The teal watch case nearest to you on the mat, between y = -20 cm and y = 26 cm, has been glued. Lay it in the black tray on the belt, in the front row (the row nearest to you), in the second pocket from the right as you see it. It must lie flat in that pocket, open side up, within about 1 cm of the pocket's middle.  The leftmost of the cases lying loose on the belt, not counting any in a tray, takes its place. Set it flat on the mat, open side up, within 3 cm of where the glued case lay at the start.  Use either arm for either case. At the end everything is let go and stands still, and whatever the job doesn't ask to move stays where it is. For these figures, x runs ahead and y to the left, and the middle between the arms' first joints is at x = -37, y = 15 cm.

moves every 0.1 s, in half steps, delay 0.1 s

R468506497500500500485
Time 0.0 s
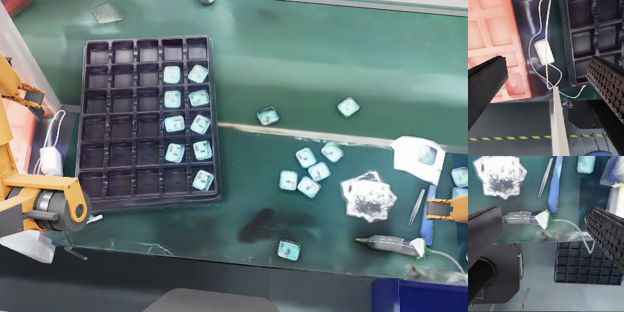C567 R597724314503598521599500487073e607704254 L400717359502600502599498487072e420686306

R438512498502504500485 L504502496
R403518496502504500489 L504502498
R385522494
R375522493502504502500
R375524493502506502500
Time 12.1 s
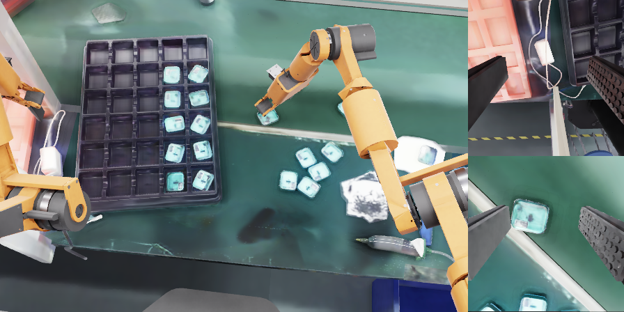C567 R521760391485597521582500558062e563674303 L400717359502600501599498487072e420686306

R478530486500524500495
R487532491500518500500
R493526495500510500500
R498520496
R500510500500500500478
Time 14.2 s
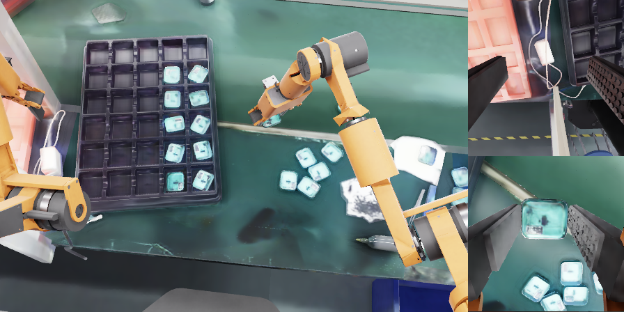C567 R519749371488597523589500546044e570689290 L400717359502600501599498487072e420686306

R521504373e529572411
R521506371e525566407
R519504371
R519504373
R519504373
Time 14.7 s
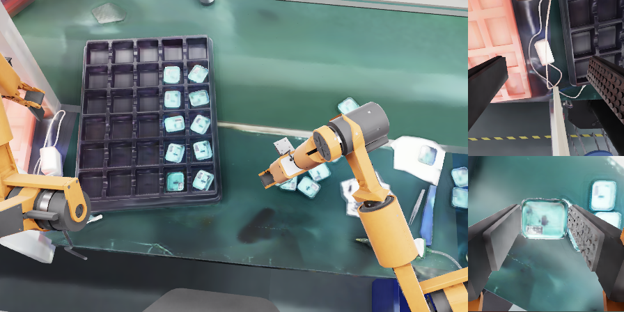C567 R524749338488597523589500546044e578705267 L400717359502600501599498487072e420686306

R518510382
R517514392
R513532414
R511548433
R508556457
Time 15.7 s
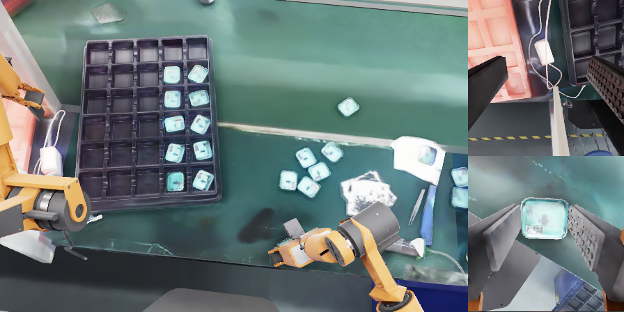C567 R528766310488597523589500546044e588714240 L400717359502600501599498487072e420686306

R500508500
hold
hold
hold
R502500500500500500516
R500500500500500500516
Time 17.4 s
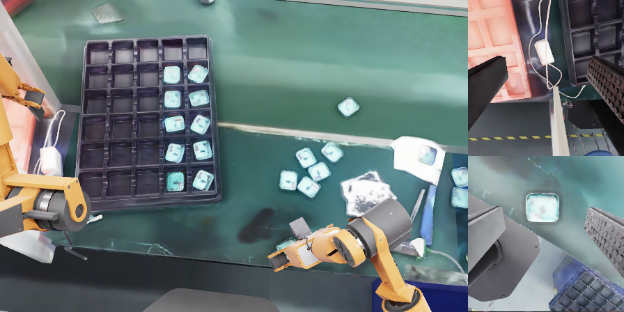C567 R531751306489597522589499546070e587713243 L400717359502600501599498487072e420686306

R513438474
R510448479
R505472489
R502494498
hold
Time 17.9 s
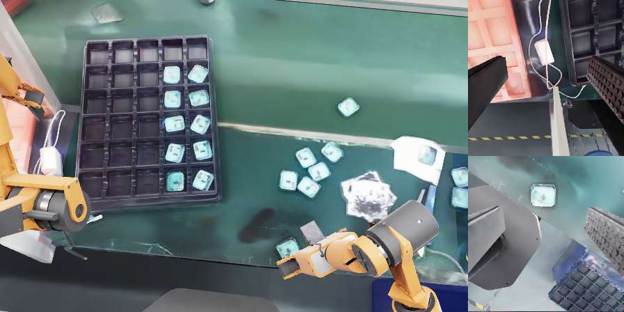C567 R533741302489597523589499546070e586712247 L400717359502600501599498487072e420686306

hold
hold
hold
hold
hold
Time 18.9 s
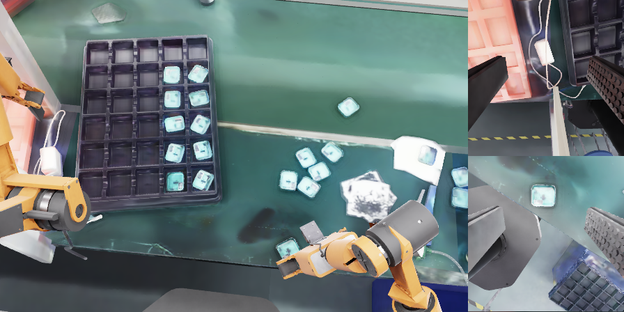C567 R533741302489597523589500546070e586712247 L400717359502600501599498487072e420686306

hold
hold
hold
hold
hold
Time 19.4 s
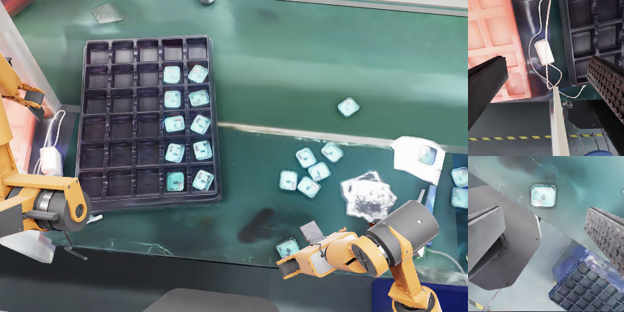C567 R533741302489597523589500546070e586712247 L400717359502600501599498487072e420686306

done
